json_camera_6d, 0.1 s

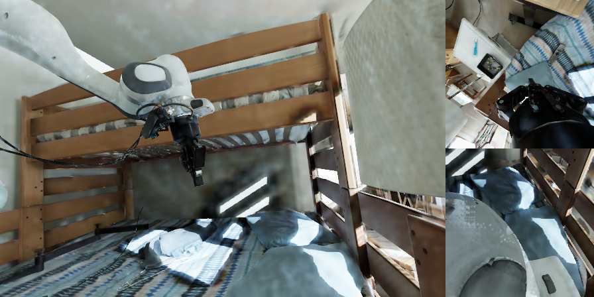R -62 84 497, 27 95 -16, -49 28 83, 0. Camera 502, -9 -99 10
{"arm": {"position": [-0.062, 0.084, 0.497], "rotation": [-0.831, 0.145, -0.537, -0.487, 0.275, 0.829], "gripper": 0.000}}

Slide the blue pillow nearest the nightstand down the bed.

{"arm": {"position": [-0.022, 0.098, 0.521], "rotation": [-0.826, 0.198, -0.527, -0.473, 0.262, 0.841], "gripper": 0.000}}
